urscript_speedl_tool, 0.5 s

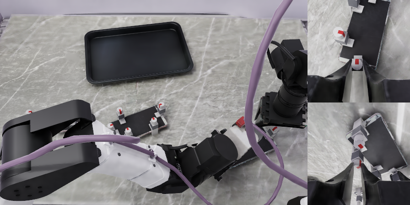R 277 635 379, 11 99 8, -22 11 -97, 14. L 180 666 304, 66 49 57, 60 10 -79, 16. Camera 711, 0 82 57, 100 0 0

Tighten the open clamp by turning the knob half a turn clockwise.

speedl(in_tool([-0.002, 0.000, 0.003, -0.01, -0.01, 0.01]), a=5) # right
rq_move(149) # right
speedl(in_tool([-0.003, 0.000, 0.000, -0.01, -0.02, 0.02]), a=5) # left
rq_move(148) # left
